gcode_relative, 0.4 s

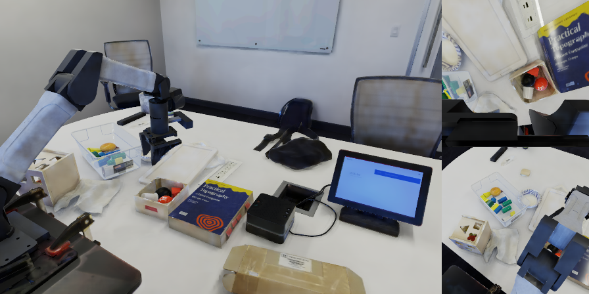R 448 -5 167, 4 9 -100, -41 -91 -10, 67. Camera -145 -630 615, 77 45 -44, 50 -86 0

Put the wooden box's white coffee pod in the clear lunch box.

G91 G1 X-13.9 Y-28.4 Z-15.9 A-0.5 B5.0 C-6.5 S67.6
